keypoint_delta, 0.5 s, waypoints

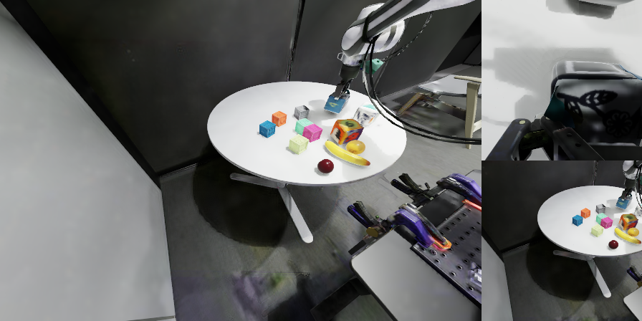R 476 384 772, 0 100 -1, -69 -1 -72, 68. Camera 454, -6 71 70, 100 8 0

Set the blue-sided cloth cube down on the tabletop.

R500518500476501475524501525
